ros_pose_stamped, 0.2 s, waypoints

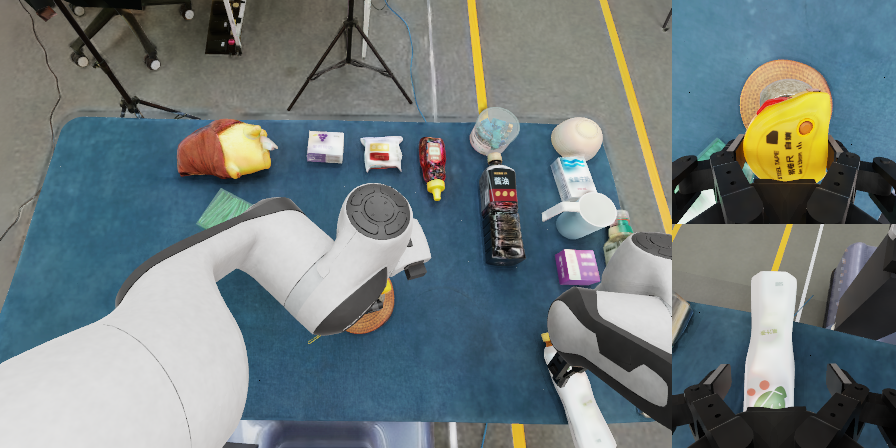R 290 -456 96, -47 -13 -87, -29 96 2, 85. L 421 -42 151, 0 0 -100, -94 -33 0, 64. Camera 258 -5 857, 36 2 -93, 7 -100 1
right_pose: {position: {x: 0.2897, y: -0.4562, z: 0.0963}, orientation: {x: 0.144, y: -0.957, z: 0.029, w: 0.250}}
right_gripper: {position: 0.0849}
left_pose: {position: {x: 0.4206, y: -0.0417, z: 0.1506}, orientation: {x: 0.817, y: -0.577, z: -0.001, w: 0.002}}
left_gripper: {position: 0.0639}

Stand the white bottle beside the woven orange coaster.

right_pose: {position: {x: 0.2886, y: -0.4702, z: 0.0970}, orientation: {x: 0.136, y: -0.956, z: 0.040, w: 0.258}}
left_pose: {position: {x: 0.4197, y: -0.0397, z: 0.1505}, orientation: {x: 0.817, y: -0.577, z: 0.000, w: 0.002}}
left_gripper: {position: 0.0240}
